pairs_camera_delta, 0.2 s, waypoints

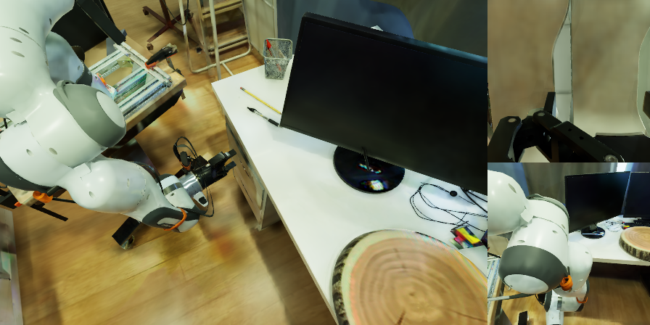R -30 -19 970, 81 -51 30, 4 -45 -89, 88. Camera 733, -1 -45 -89

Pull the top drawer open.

position x=-9 y=-13 z=-9 rotation rx=+0.4 ry=+2.6 rz=-1.3
